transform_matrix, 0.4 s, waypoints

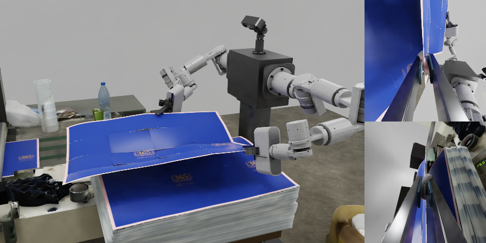R 527 27 354, 77 61 -18, 3 -32 -95, 9. L 314 476 338, 5 -93 -35, -7 -35 93, 9. Camera 985 1615 924, -32 -88 -34, -94 34 0
right matrix: 0.635 0.025 0.772 0.527 -0.728 -0.317 0.609 0.027 0.260 -0.948 -0.183 0.354; gripper: 0.009
left matrix: 0.997 -0.067 0.048 0.314 0.021 -0.355 -0.935 0.476 0.080 0.933 -0.352 0.338; gripper: 0.009

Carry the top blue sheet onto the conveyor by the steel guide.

right matrix: 0.640 0.025 0.768 0.546 -0.721 -0.328 0.611 0.008 0.267 -0.944 -0.191 0.356; gripper: 0.000
left matrix: 0.996 -0.072 0.060 0.330 0.031 -0.344 -0.938 0.456 0.088 0.936 -0.341 0.339; gripper: 0.000
